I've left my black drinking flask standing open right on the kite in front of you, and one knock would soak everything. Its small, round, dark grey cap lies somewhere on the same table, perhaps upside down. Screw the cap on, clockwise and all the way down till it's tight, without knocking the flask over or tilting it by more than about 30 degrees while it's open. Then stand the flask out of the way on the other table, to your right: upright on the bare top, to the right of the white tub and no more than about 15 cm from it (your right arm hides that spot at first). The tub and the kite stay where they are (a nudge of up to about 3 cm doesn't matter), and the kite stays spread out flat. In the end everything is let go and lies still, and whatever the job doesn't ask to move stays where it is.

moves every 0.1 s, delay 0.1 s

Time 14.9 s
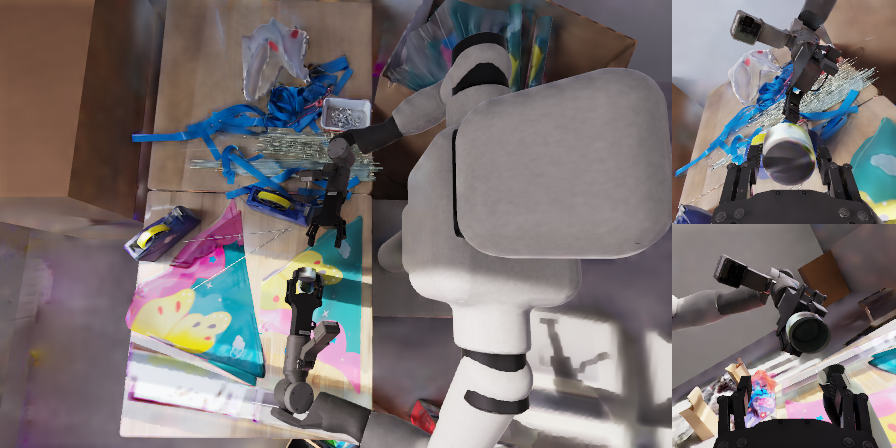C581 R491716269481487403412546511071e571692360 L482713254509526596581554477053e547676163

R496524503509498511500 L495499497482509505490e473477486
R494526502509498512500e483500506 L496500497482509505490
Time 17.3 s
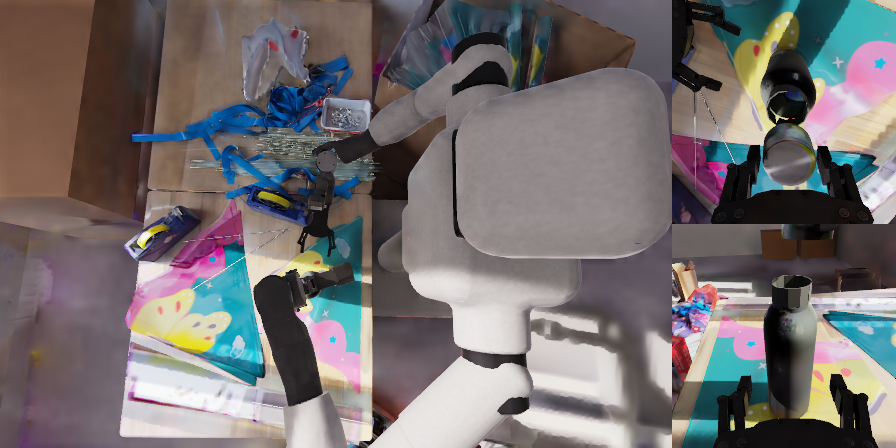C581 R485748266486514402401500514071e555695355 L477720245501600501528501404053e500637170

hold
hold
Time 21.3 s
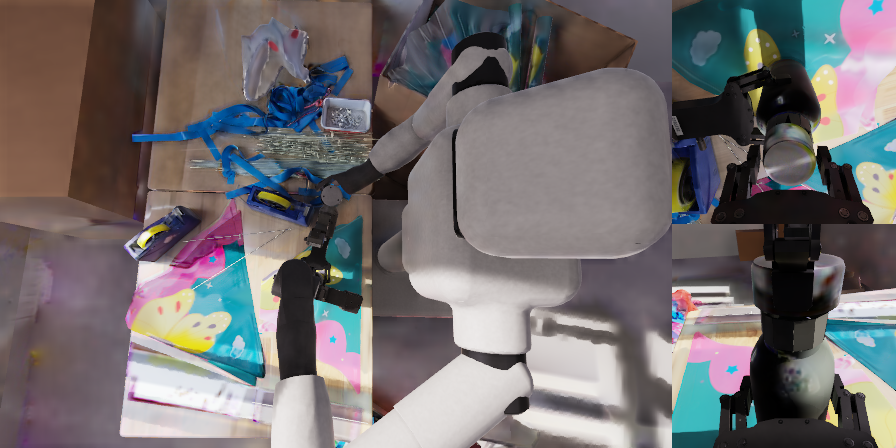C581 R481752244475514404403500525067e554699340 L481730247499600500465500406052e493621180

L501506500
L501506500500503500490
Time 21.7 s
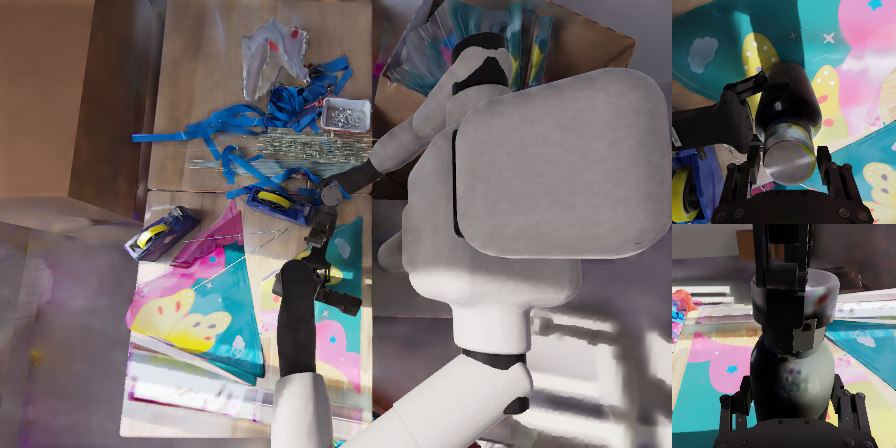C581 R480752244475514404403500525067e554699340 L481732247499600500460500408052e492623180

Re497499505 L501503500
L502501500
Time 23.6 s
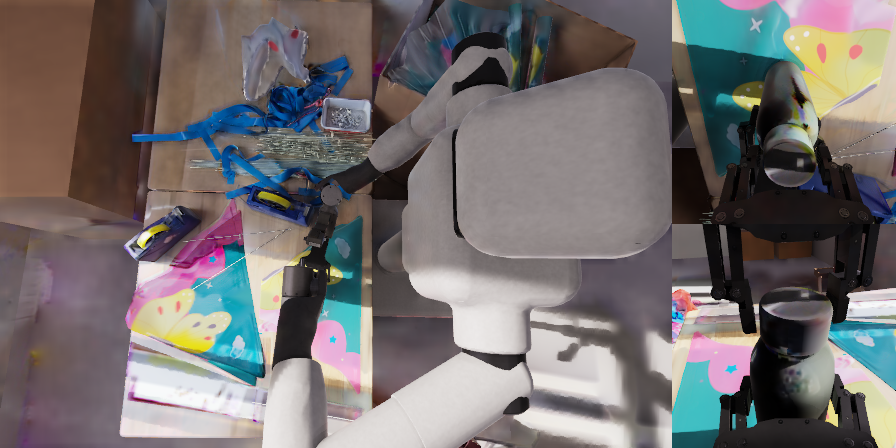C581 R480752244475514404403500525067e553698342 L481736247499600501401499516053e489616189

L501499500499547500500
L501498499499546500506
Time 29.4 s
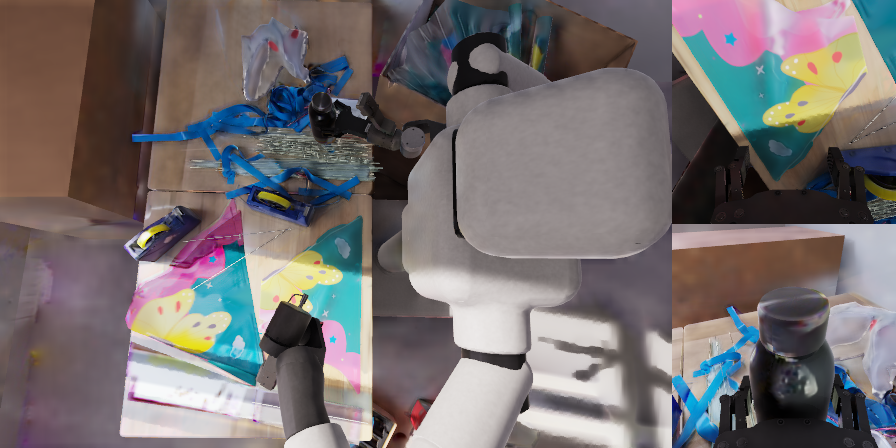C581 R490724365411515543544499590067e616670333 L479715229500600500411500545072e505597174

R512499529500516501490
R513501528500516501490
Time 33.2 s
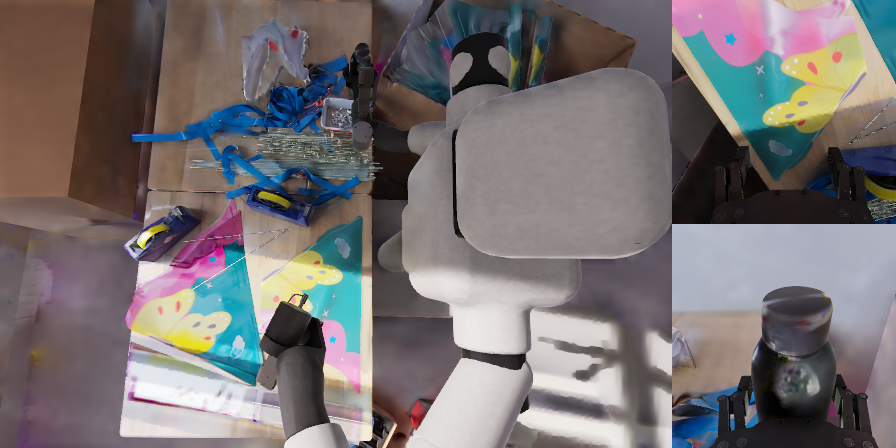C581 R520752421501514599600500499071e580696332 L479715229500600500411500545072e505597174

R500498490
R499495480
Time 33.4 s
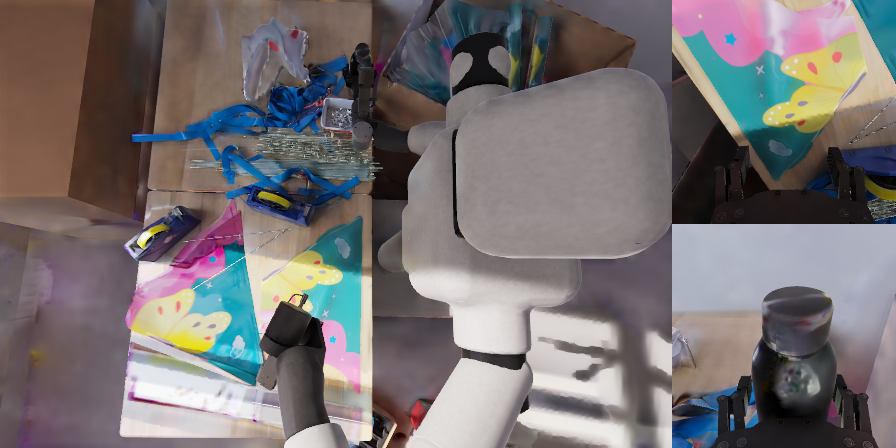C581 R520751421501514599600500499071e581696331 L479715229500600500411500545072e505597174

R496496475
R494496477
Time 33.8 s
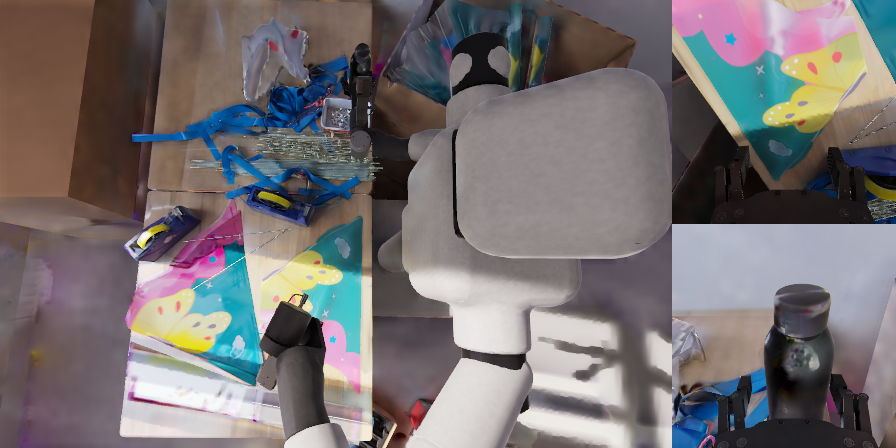C581 R518749412501514599600500499072e581696327 L479715229500600500411500545072e505597174

R498498491
R498497490
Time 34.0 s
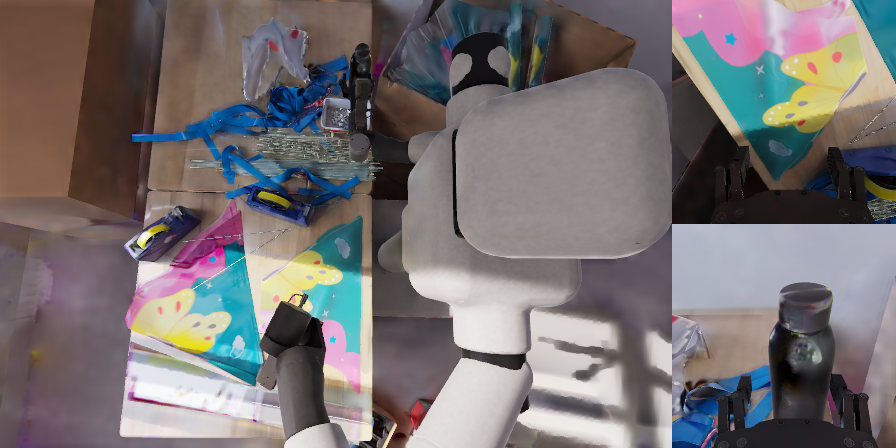C581 R517749411501514599600500499072e581696326 L479715229500600500411500545072e505597174

R497498489
R498499491
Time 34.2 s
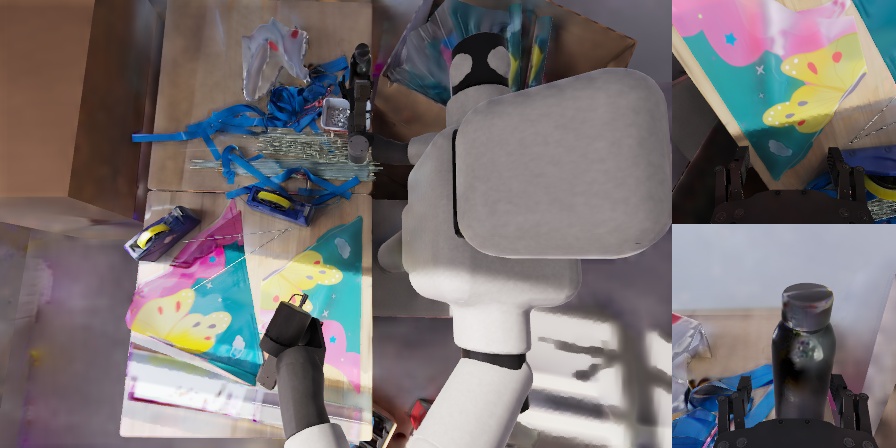C581 R517748409501514599600500499072e581696325 L479715229500600500411500545072e505597174

R498499492
R498498493
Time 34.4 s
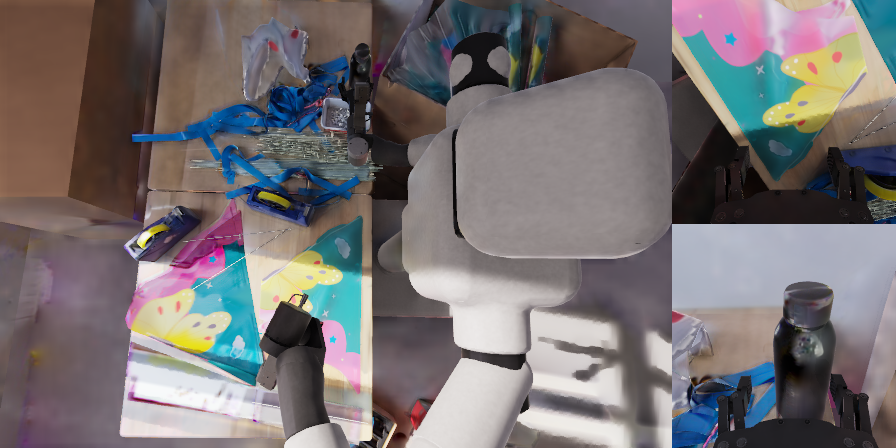C581 R516748407501514599600500499072e581696324 L479715229500600500411500545072e505597174

R498498493
R498498493
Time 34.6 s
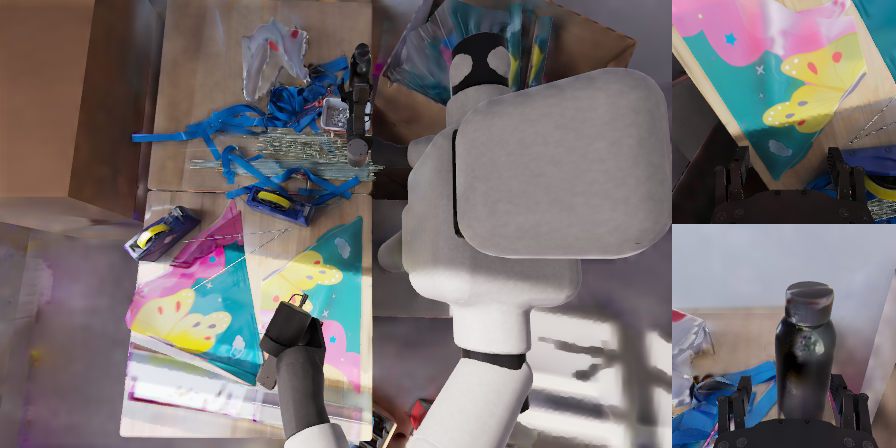C581 R516748406501514599600500499072e581696324 L479715229500600500411500545072e505597174

R499499495
R500500498
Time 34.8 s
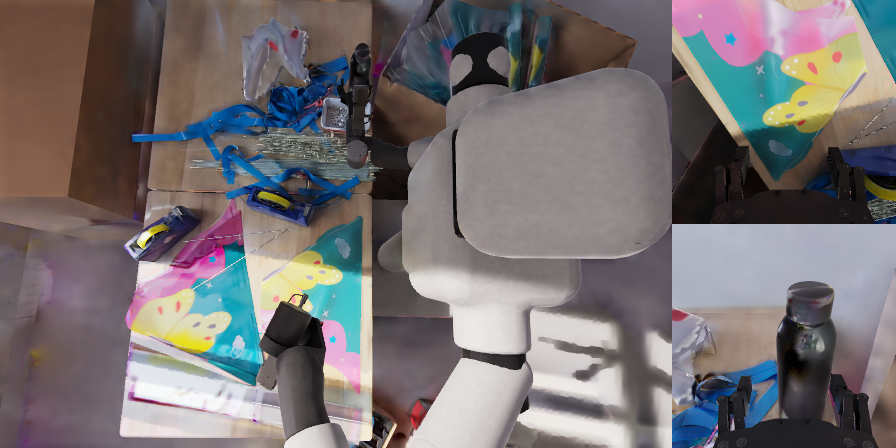C581 R516747405501514599600500499072e581695323 L479715229500600500411500545072e505597174

hold
hold
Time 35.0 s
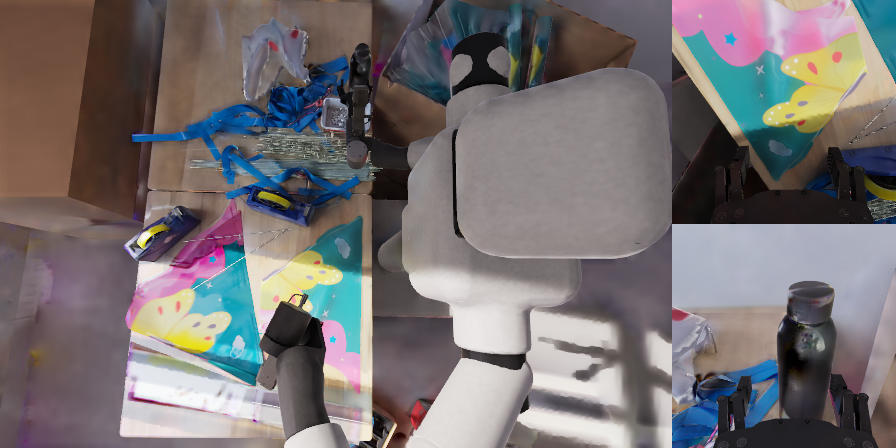C581 R516747405501514599600500499072e581695323 L479715229500600500411500545072e505597174

hold
hold
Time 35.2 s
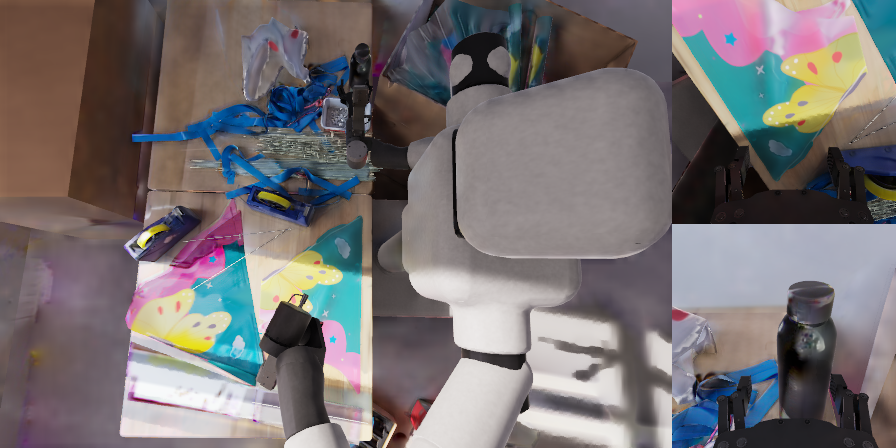C581 R516747405501514599600500499072e581695323 L479715229500600500411500545072e505597174

hold
hold
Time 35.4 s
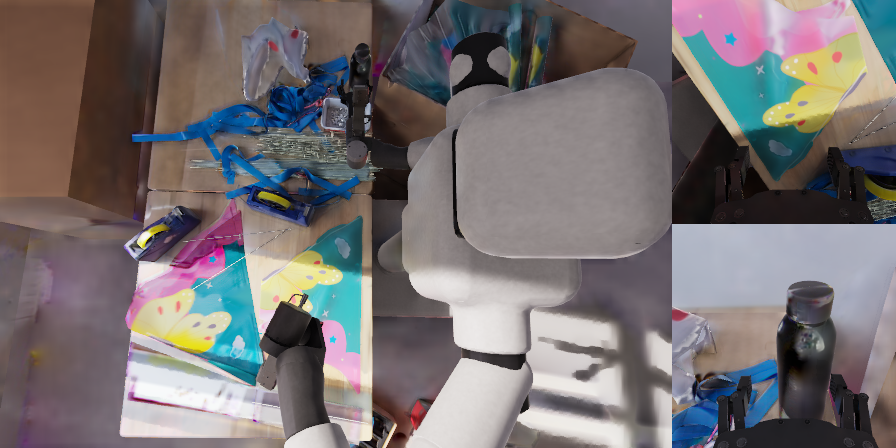C581 R516748405501514599600500499072e581695323 L479715229500600500411500545072e505597174

hold
hold
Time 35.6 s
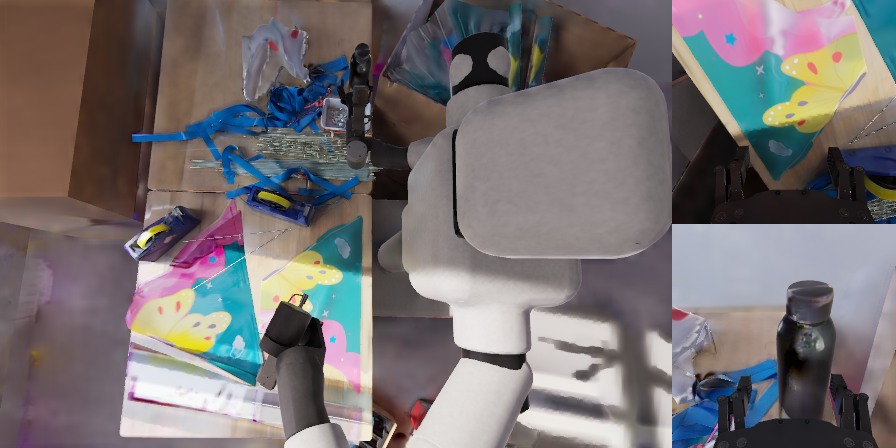C581 R516748405501514599600500499072e581695323 L479715229500600500411500545072e505597174

hold
hold
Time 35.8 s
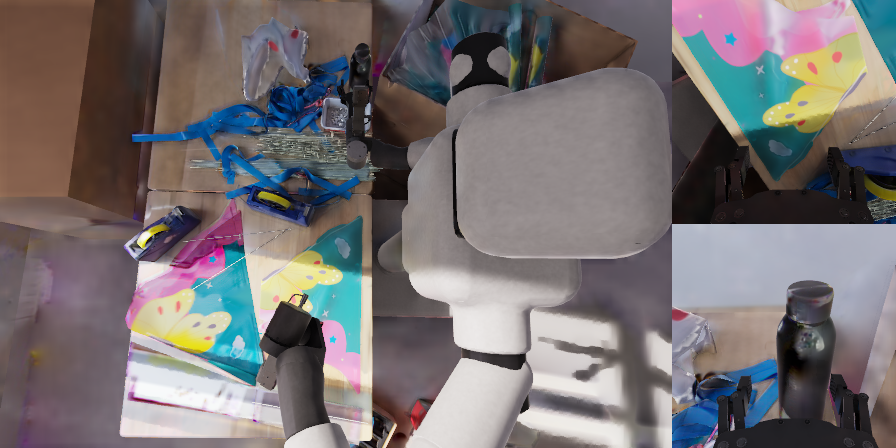C581 R516748405501514599600500499072e581695323 L479715229500600500411500545072e505597174

hold
hold
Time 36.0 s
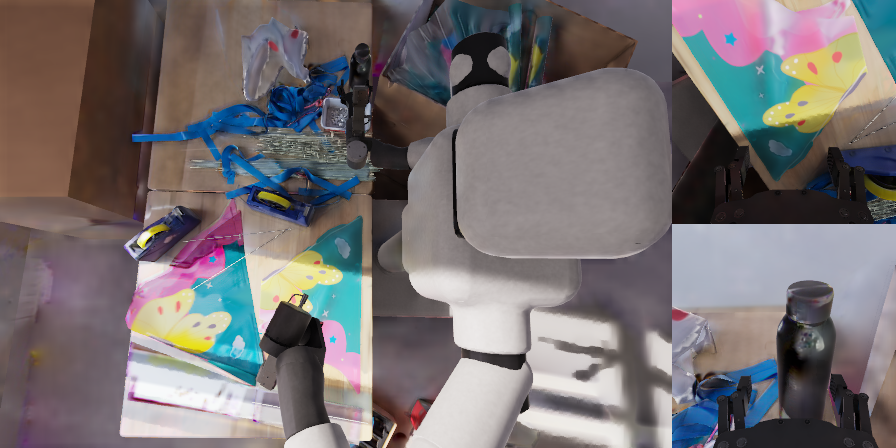C581 R516748405501514599600500499072e581695323 L479715229500600500411500545072e505597174

done
